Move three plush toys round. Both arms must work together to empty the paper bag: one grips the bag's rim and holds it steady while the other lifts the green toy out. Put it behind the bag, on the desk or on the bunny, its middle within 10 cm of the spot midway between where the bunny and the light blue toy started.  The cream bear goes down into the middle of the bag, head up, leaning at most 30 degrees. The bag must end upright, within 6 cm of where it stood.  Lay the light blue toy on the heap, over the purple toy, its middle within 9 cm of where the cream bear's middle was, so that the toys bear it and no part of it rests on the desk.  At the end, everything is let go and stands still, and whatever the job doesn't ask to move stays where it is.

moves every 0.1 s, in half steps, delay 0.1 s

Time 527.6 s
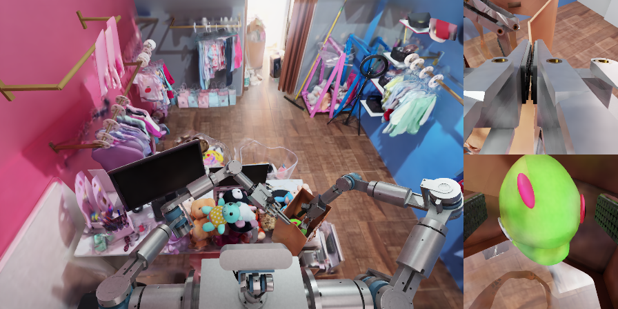C548 R578780377465593496537518591086e661657336 L563750366573551454446500416001e436709360

R490526498
R490526498
R494516499
R500504498498502500468
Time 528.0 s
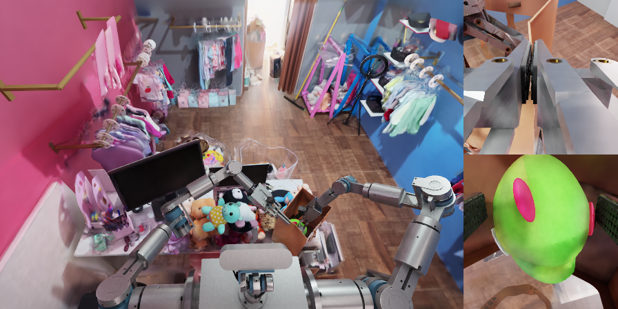C548 R576785376465593496537518591086e659659339 L563750366573551454446500416001e436709360

R500500500498502500468
R500500500500500500480
R500500500500500500486
R508458512500500500486
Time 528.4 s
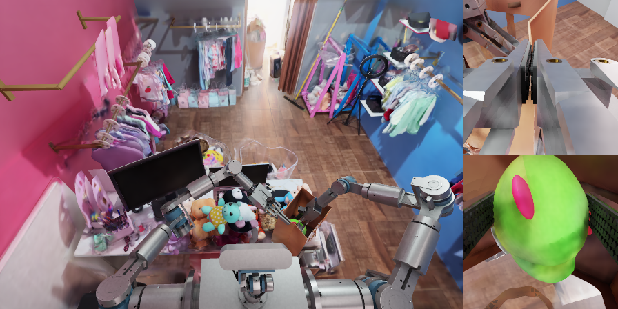C548 R575785376464593495538519591070e659659339 L563750366573551454446500416001e436709360

R517414519500500500486
R520400524
R516400521
R513398517
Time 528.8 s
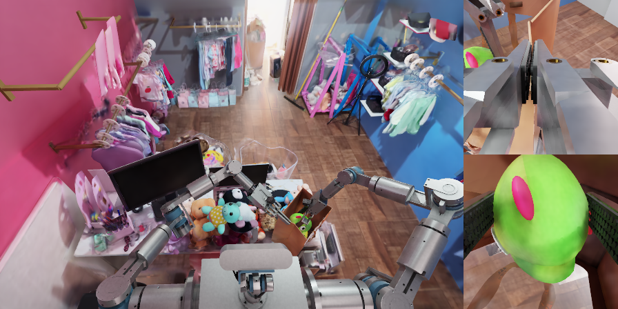C548 R579769379466594494538520591070e661654334 L563750366573551454446500416001e436709360

R508398514
R504396509
R503396505
R503396505
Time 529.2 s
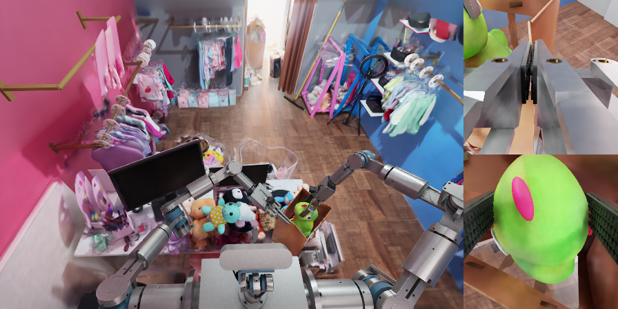C548 R581747382465594494538520590070e661647328 L563750366573551454446500416001e436709360

R501398504
R501398504
R504396503
R501404516502504500490
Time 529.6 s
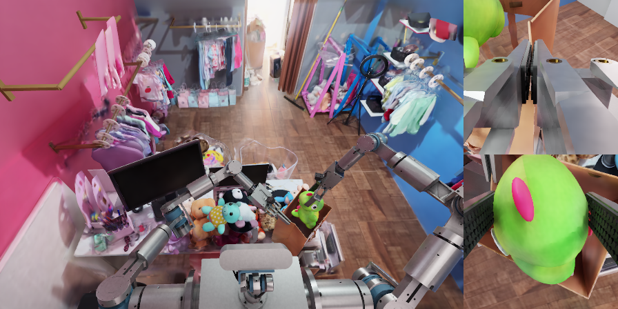C548 R582725383465593495538520590070e658641325 L563750366573551454446500416001e436709360

R498412530504510501490
R494424552508518501490e482490507
R490436571512524502490e482494511
R491442580512528502490
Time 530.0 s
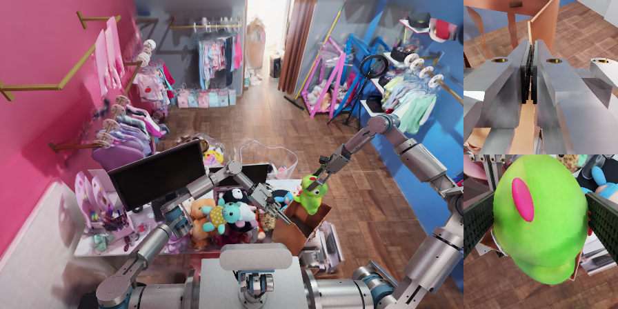C548 R581706392464593503547516587070e653636325 L563750366573551454446500416001e436709360

R490444586512530502490
R490444586514528503490
R490444586514530503490
R493470548506516501490
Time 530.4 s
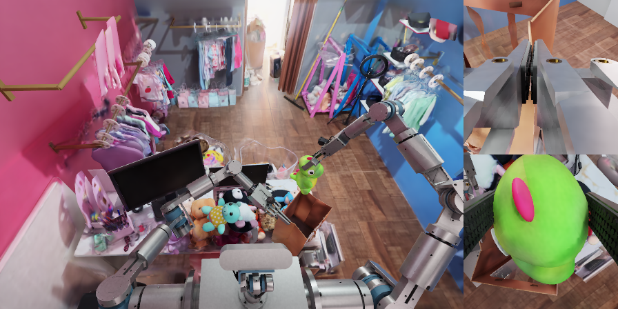C548 R580694410464591520566510575070e647633328 L563750366573551454446500416001e436709360

R496494509
hold
hold
hold
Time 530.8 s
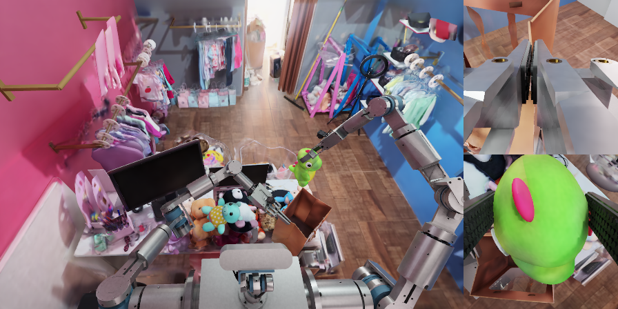C548 R579690414465591523569508572070e643632329 L563750366573551454446500416001e436709360

R500506508500504502490e502502502
R500526531498514502490e495510517
R501552559494526501490e485520536
R503578582491534502490e476532552
R506602597491542502490e470542561
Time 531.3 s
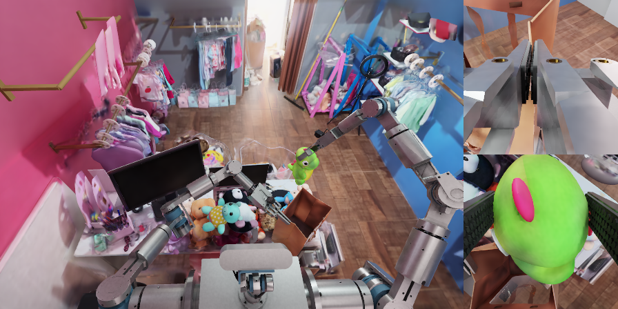C548 R579698424467591525579512561070e641636334 L563750366573551454446500416001e436709360

R507624603492548500490e465554569
R507642603489552502490e460566572
R508656595491552502490e458576571
R508662585494550501490e457582563
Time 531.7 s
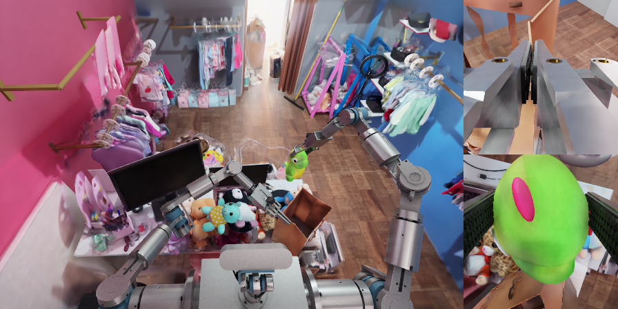C548 R581726446476592530595517525070e633648349 L563750366573551454446500416001e436709360

R508660573494546501490e457586557
R507654558496542501490e458584547
R504640542498538502490e467576536
R503616527498530502490e472566527
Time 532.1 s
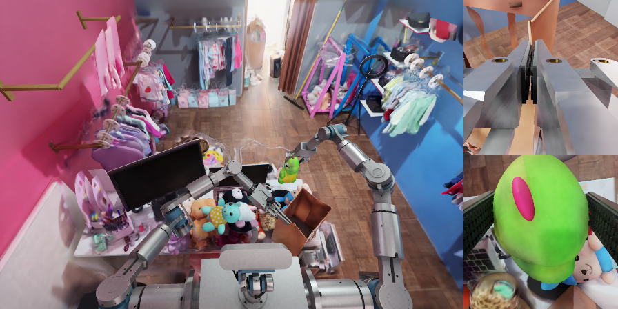C548 R583759461486593533598519489070e625665360 L563750366573551454446500416001e436709360

R501588516498520502490e478552518
R500552510500512500490e486530510
R500518502e495510503
hold
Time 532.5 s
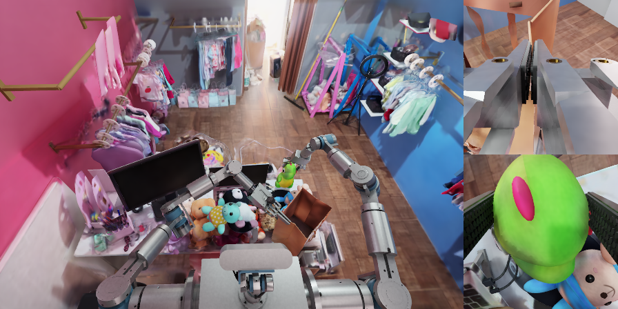C548 R584775465490594534595519476070e621674364 L563750366573551454446500416001e436709360

hold
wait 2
R498512500
R500524500
R500526500
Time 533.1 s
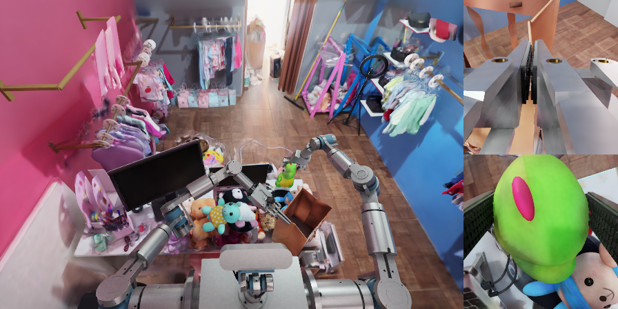C548 R585776465491593535595519475070e621675364 L563750366573551454446500416001e436709360

R500528500 Le509520494
R498528500500498502490 Le512522492
R498530500
R500526498
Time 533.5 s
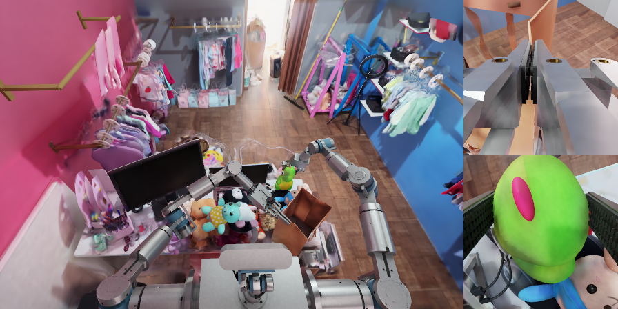C548 R584782465490593534595519476070e621678364 L563750366573551454446500416001e437711359

R500512500500500500525 L500500500500500500522
R500502500500500500525 L500500500500500500522
R500500500500500500519 L500500500500500500516
R500500500
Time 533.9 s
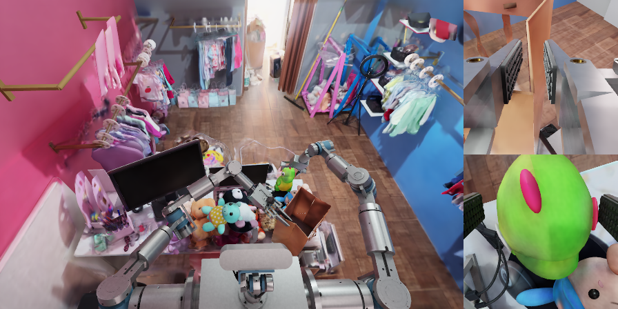C548 R584785465490593534595519476091e621680365 L563749366573551454446500416020e437711359

hold
hold
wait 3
R505462485 L479460512
R510422471 L457422524502498502500
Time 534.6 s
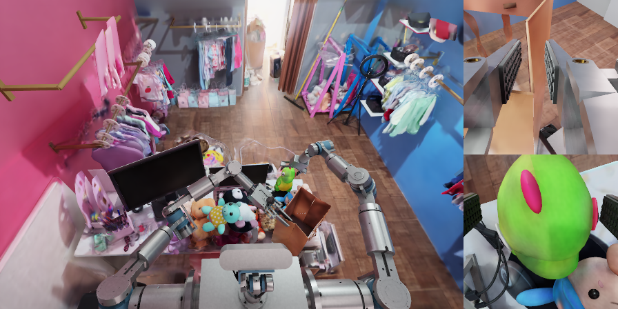C548 R584784464490593534595519476093e622678364 L563748365573550453446500416021e436711360

R513406472 L437418523504490509511
R513404472 L423430518505484515511e424482514
R511408465 L415434516509484516516e429482509
R507412461 L415436516509484516511
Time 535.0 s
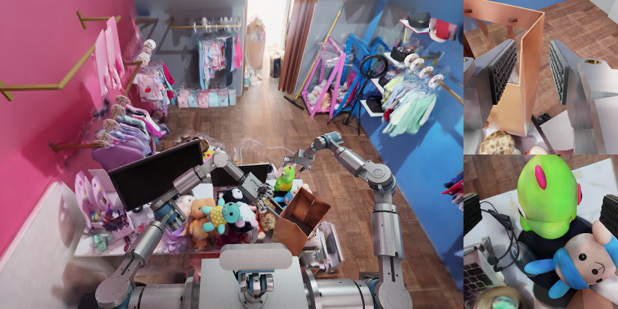C548 R585765457489593534595520477093e629664359 L549731369572557460453497412032e425704362

R504414456 L417434517509484516516
R505414454 L417434517509482516512e455466502
R504412456 L416432514509484516516e467472500
R504414456 L418434515509484516511
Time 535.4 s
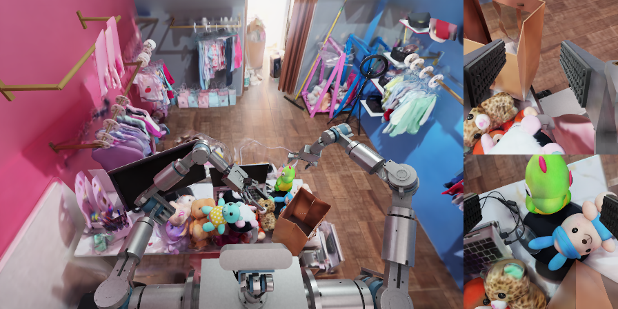C548 R586746447489593534595520477093e635651350 L531716372568568473466498406050e414696363

R504414456 L418434515509482516516
R503414454 L416432514507484516511e551508502
R501450474 L456462508504492509507e547514501
R501486496 L494492501
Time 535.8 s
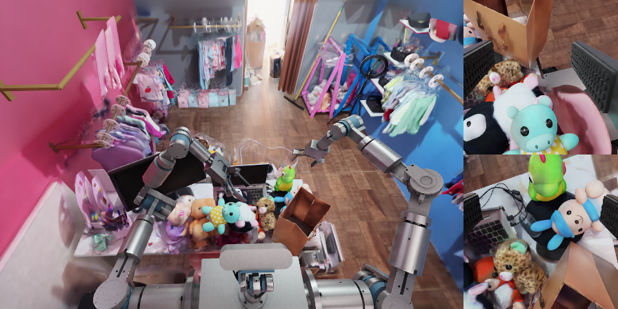C548 R587729438489593535595520477093e638642342 L513703376562577486478500402066e414692363

hold
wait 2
L488510508500496502500e496508499
L460540529496482511500e488524500
L423578552490464522500e478540496
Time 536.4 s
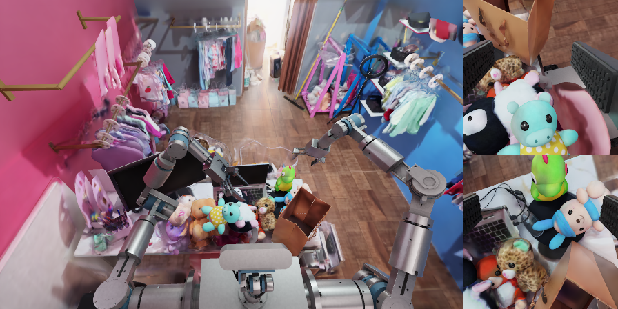C548 R586728438489593535595520477093e638641342 L511705377561578487482499402066e415695363

L387608570486448530500e471558492
L354626572483436537500e463570489
L329632563482428539500e461574482
L314630548484424542500e459578478
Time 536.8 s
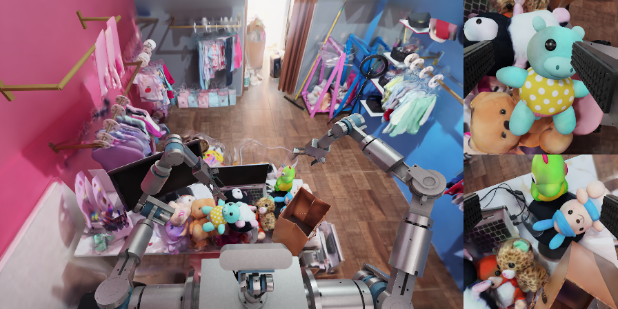C548 R586728438489593535595520477093e638641342 L484728391542591500526488404066e409706361

L310618527484424540500e460574474
L322598505487428536500e463568471
L347578489490436533500e471556472
L385554484493452525500e478542477
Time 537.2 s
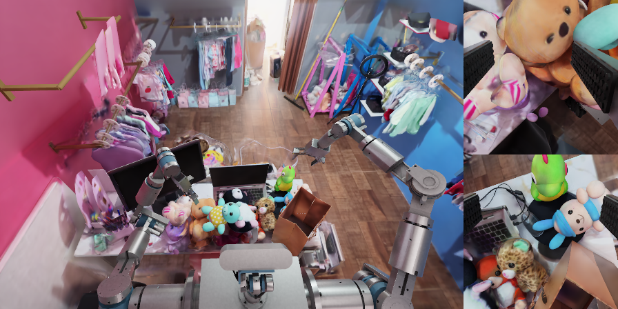C548 R586728438489593535595520477093e638641342 L445751395513599506576494436066e401721356

L431530487495472513500e487524485
L474510495499490504500e493510495
L496502499
hold
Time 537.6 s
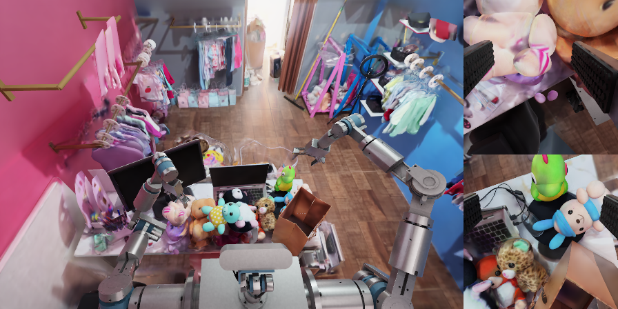C548 R586728438489593535595520477093e638641342 L433757394503600505587500451066e398726353

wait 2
L497510495
L492520488
L490522486e466506487
L490522486e458502486
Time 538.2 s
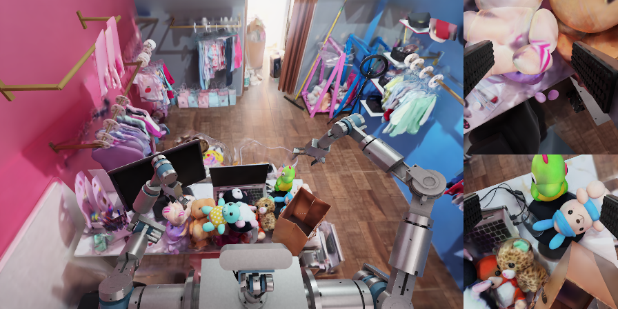C548 R586728438489593535595520477093e638641342 L431760392503600505587500451066e397728352

L488524486
L494518491
L495518493
L495524493e468500488
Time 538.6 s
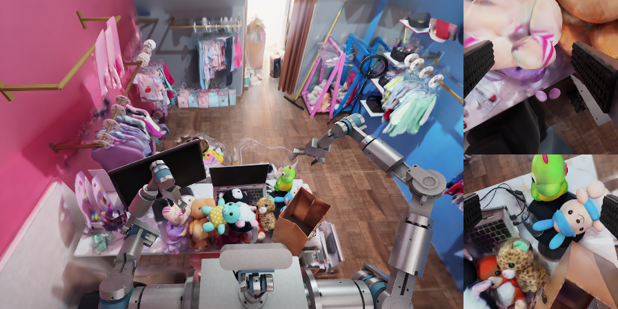C548 R586728438489593535595520477093e638641342 L430764390503600505587500451066e391730349

L494526491e464498487
L494526491
L495526493
L497518495
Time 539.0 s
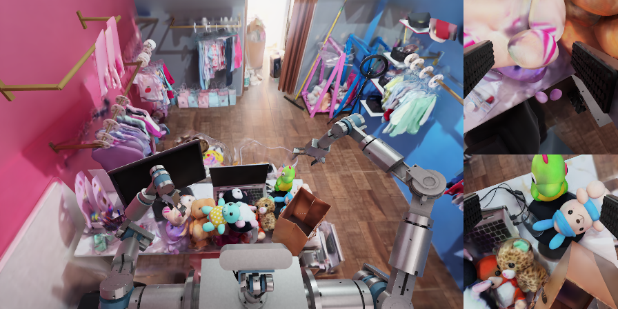C548 R586728438489593535595520477093e638641342 L429769388503600505587500451066e386732346

L498518498
L500524500e485504491
L500528500e485504491
L500528500
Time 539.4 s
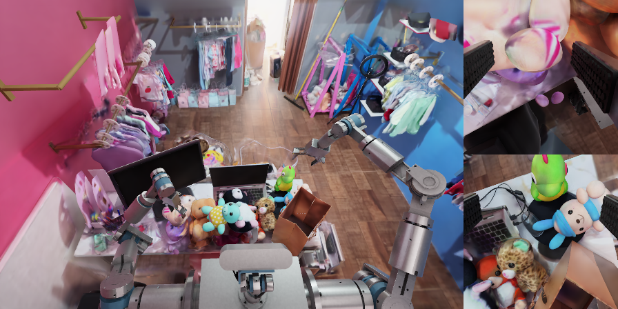C548 R586728438489593535595520477093e638641342 L428774388503600505587500451066e384734344

L500528500
L500520500
L500508500500500500462
L500500500500500500462
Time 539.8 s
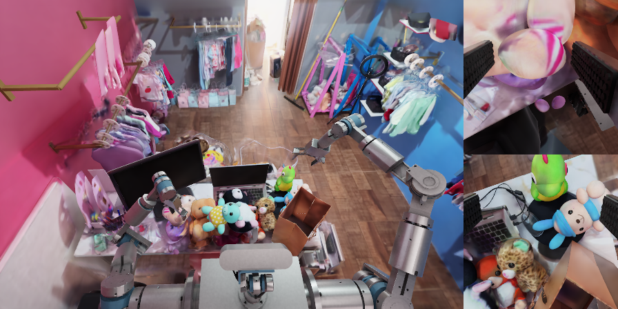C548 R586728438489593535595520477093e638641342 L428778388503600505587500451061e382736342

L500500500500500500474
L500500500500502500484
L500500500500502500484
L500500500500500500484
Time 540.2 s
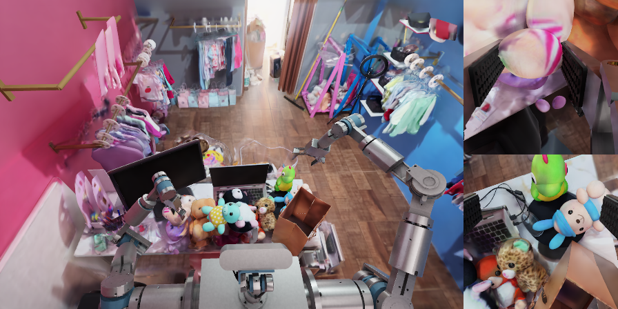C548 R586728438489593535595520477093e638641342 L428778388503600505587500451045e382735342

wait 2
L486458499
L472418499
L478402496
L490400490
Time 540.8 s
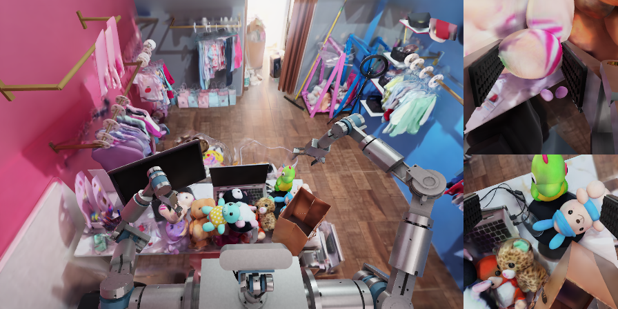C548 R586728438489593535595520477093e638641342 L425768387502600505587500451045e382730345

L502402490500504498490
L510408490503506494490e483424523
L520418492505512487490e469430510
L528424493505518483490
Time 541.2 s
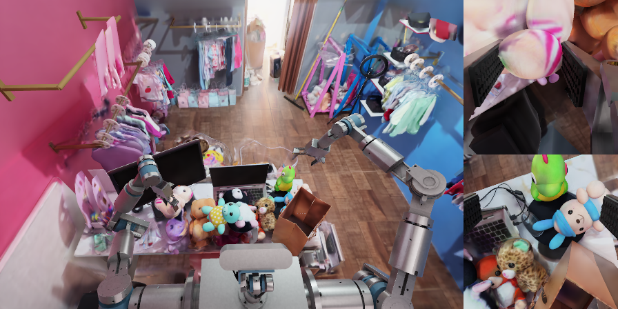C548 R586728438489593535595520477093e638641342 L426748385507600505585497448045e382717351

L538430495506520481490
L544432496506522477490
L544432496507522475490e486468499
L544434494506522477490e486470499
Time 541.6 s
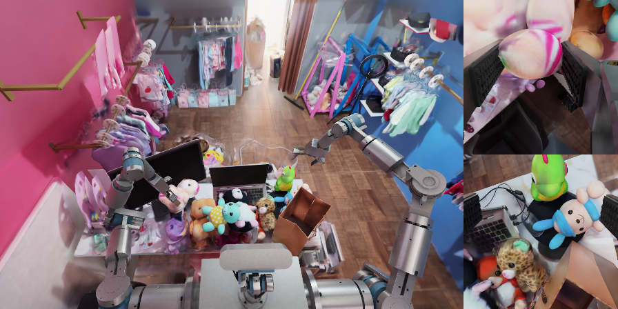C548 R586728438489593535595520477093e638641342 L434733384523597507575487435045e380709352

L542434496508522477490
L542436496508522477490
L544434494506522477490
L544434494507522475490
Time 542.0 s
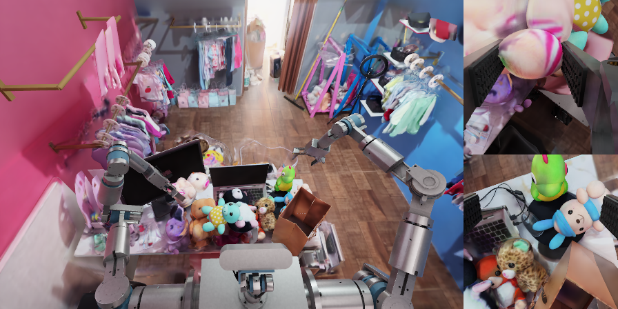C548 R586728438489593535595520477093e638641342 L442718383541591507560480423045e380704353

L525462499505512487490
L506492501
hold
hold
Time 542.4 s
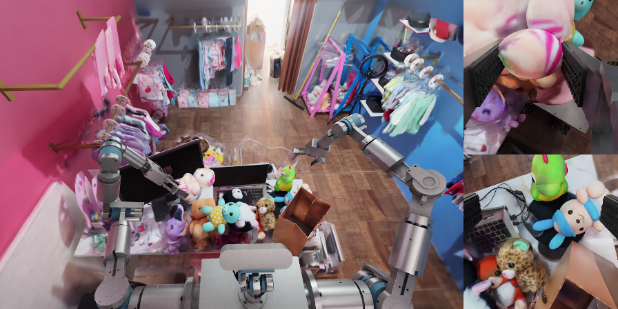C548 R586728438489593535595520477093e638641342 L447712382549587506552477418045e381703354

hold
L508502501500502498490e500504500
L529510508501504494490e504512501
L556518515502506490490e512520502
L583526522504508489490e518530503
L607532527507512485490e524536504
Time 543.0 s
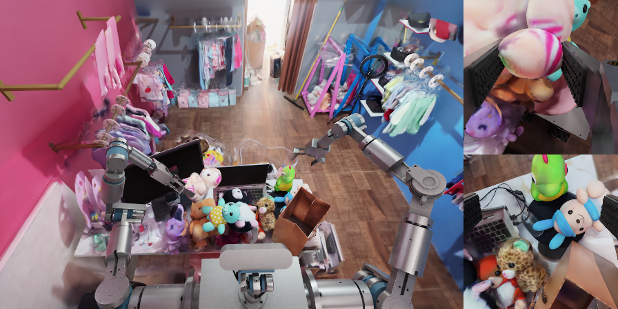C548 R586728438489593535595520477093e638641342 L456714385554584506547475415045e383706354

L623538526510514481490e526546501
L638542524512514478490e531554500
L647540518515516474490e533556496
L655538509515518472490e536558495
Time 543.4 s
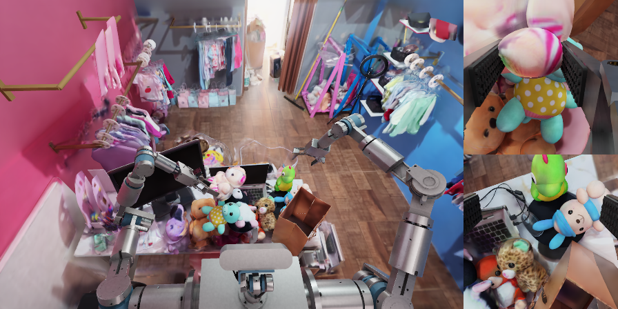C548 R586728438489593535595520477093e638641342 L484722391566574506534477409045e389715354

L653532499517518473490e538558491
L649522490518516471490e539558489
L640514480518516471490e538556485
L628504471520516471490e536552484
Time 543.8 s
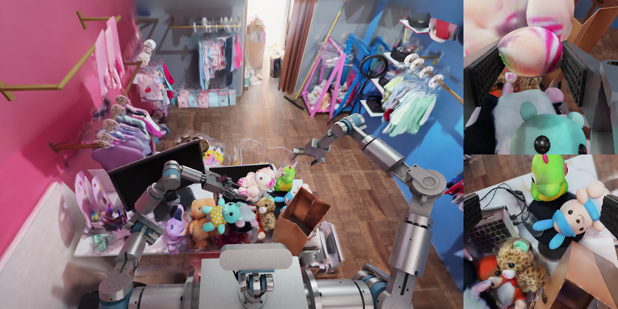C548 R586728438489593535595520477093e638641342 L517728390581558506517486403045e397728352

L612496466517512473490e532548482
L594490467515510476490e528540483
L573488467514508480490e523532484
L552488473509506483490e515526487
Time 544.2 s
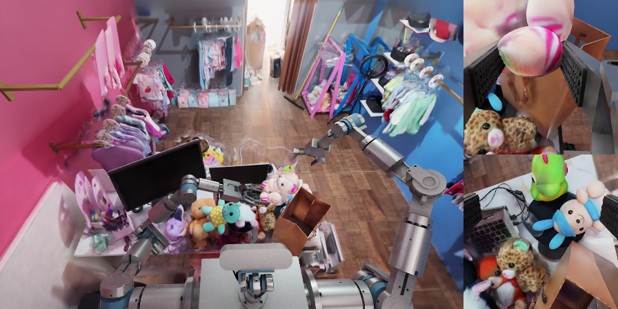C548 R586728438489593535595520477093e638641342 L540727383591541504506497400045e403737349

L529494485504504491490e508514491
L511498496e503506496
hold
hold
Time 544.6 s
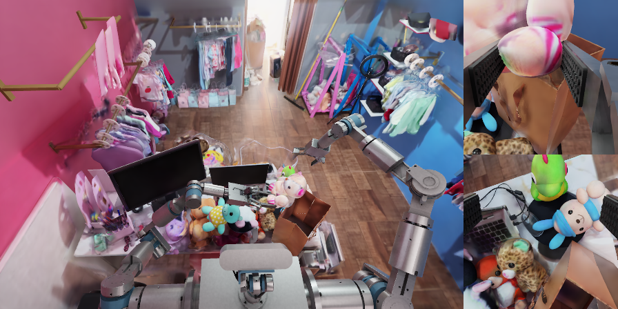C548 R586728438489593535595520477093e638641342 L546726380594535503503499400045e406740348

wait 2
R495492493498496500500e498500500
R483466474494486501500e496498499
R467434451489474502500e494494497
R455410428485464505500e493492495
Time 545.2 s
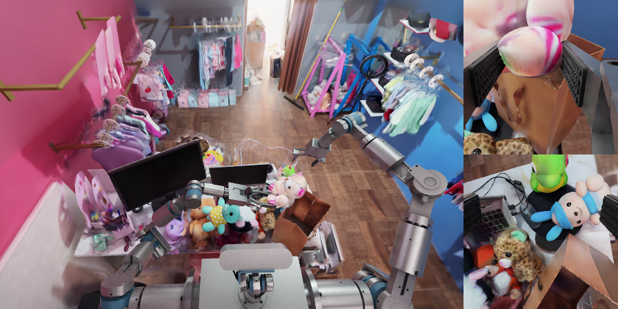C548 R585724433487595530597518484093e638641342 L546726380594535503503499400045e406740348

R451392407484454507500e493490495
R450382389486446510500e494488491
R457382382488444512500e492486490
R470394388490448512500e493488493
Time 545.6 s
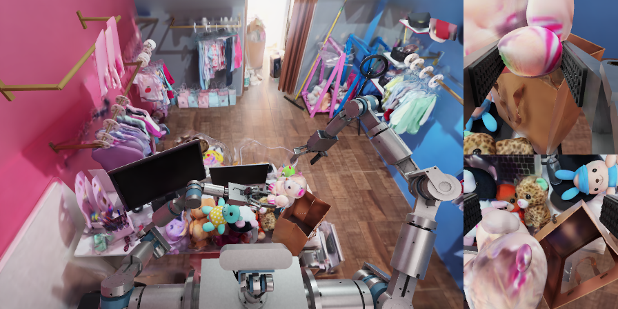C548 R574701412474596511595524519093e637639340 L546726380594535503503499400045e406740348

R485418410492458511500e493492495
R494450446495474507500e496494497
R497480481499490504500e498498498
R499496496
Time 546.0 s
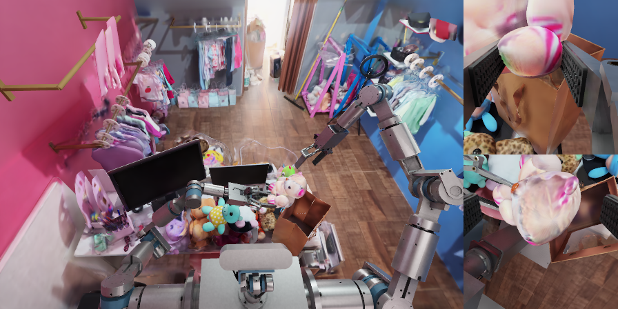C548 R571686396466594499586532541093e636637339 L546726380594535503503499400045e406740348

hold
hold
hold
R498512502e502502500
R493542503500502498500e518512501
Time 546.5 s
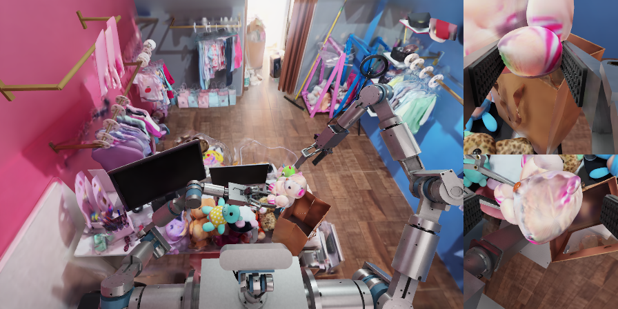C548 R571686396465594499585532542093e637637339 L546726380594535503503499400045e406740348

R490576500e535522500
R485598491e545530498
R483602481e547532497
R483586474500498502500e542528496
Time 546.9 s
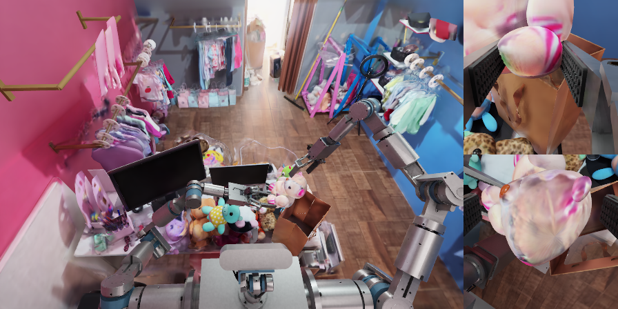C548 R567702395466594500585531542093e643641338 L546726380594535503503499400045e406740348

R488554479e525518495
R498520491e511506496
R500504498
hold
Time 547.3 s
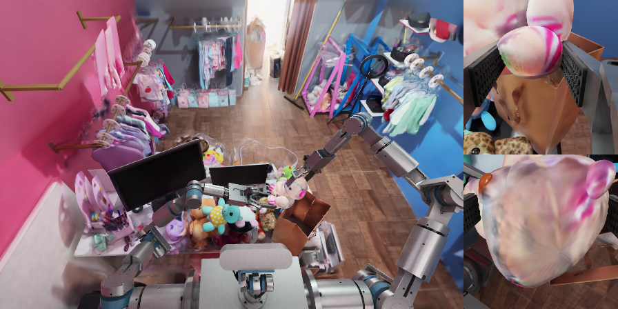C548 R566712392465594500585532542094e649645338 L546727380593536502503499400045e406740348

hold
hold
R500500500500500500474
R500500500500500500474
R500498500500500500482
